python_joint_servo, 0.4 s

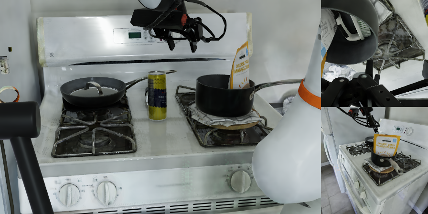R joints 18 -8 -1 -118 -32 122 72, 581 79 236, 36 -35 -87, 66 75 -3, 60. Camera -509 361 494, 92 -18 -36, -20 -98 0
arm.servo_j([0.322, -0.137, -0.020, -2.063, -0.560, 2.127, 1.252])
arm.gripper.move(0.060)

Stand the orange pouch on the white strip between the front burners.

arm.servo_j([0.279, -0.195, -0.149, -2.011, -0.292, 2.000, 0.888])
